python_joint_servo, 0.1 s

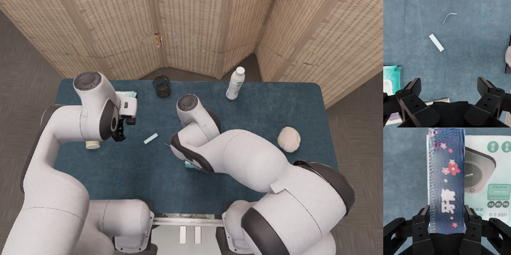R joints 9 -8 26 -151 -3 138 91, 341 -40 138, -3 -13 -99, -99 17 1, 48. L joints 1 -40 -1 -154 -1 114 45, 328 251 293, -1 0 -100, -100 -2 1, 85. Camera 28 -9 1103, 35 0 -94, 1 -100 1
right.servo_j([0.149, -0.141, 0.446, -2.632, -0.044, 2.411, 1.580])
right.gripper.move(0.048)
left.servo_j([0.019, -0.705, -0.009, -2.696, -0.010, 1.981, 0.785])
left.gripper.move(0.085)

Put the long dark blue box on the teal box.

right.servo_j([0.143, -0.144, 0.451, -2.639, -0.056, 2.414, 1.599])
right.gripper.move(0.066)
